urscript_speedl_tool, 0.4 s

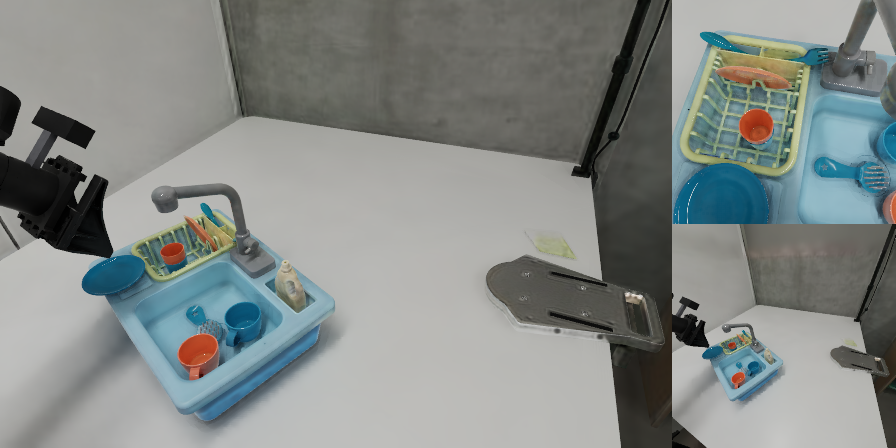R -357 344 452, 39 76 53, 80 1 -60, 56. Camera 565, -2 58 82, 100 4 0

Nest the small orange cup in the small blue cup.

halt
